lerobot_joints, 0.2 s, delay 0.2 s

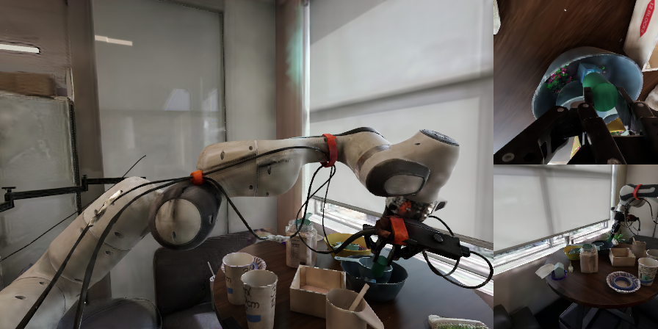R joints -16 46 -10 -46 33 90 -63, 747 -159 130, 16 41 -90, -67 71 21, 29. Camera 161 -556 423, 45 89 -7, 89 -45 -1
{"j1.pos": -15.9, "j2.pos": 46.2, "j3.pos": -9.8, "j4.pos": -45.8, "j5.pos": 32.7, "j6.pos": 90.2, "j7.pos": -63.1, "grip.pos": 32}

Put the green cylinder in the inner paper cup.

{"j1.pos": -15.9, "j2.pos": 45.3, "j3.pos": -9.7, "j4.pos": -47.1, "j5.pos": 32.8, "j6.pos": 90.5, "j7.pos": -63.2, "grip.pos": 0}
